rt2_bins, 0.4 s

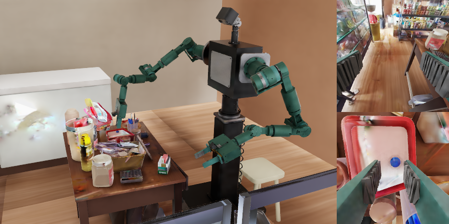R 598 -292 157, 19 0 -98, -4 -100 -1, 31. L 362 466 248, 94 -1 -35, -1 -100 2, 80. Camera 937 1617 948, -32 -88 -34, -94 34 0

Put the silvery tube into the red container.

0 78 153 172 127 115 145 162 128 128 128 128 128 128 0
